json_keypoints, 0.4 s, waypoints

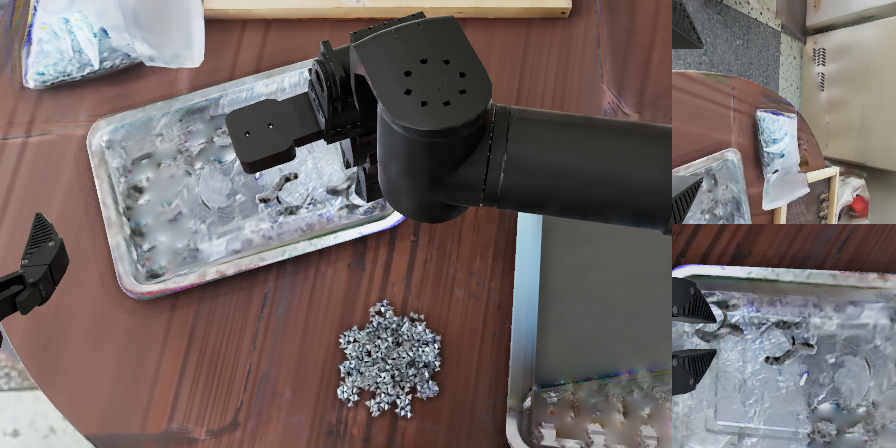R 478 -132 18, 0 0 -100, 100 8 0, 25. L 481 219 129, 79 -16 -59, -17 -98 3, 108. Camera 136 -10 945, 30 -8 -95, -26 -96 0
{"right": {"points": [477.4, -131.4, 138.3, 455.0, -133.6, 18.3, 500.1, -129.9, 18.3]}, "left": {"points": [386.0, 238.2, 199.2, 470.3, 156.3, 130.8, 492.1, 282.1, 126.4]}}

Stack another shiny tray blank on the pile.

{"right": {"points": [476.4, -131.0, 138.6, 466.6, -132.1, 18.6, 486.6, -130.5, 18.6]}}
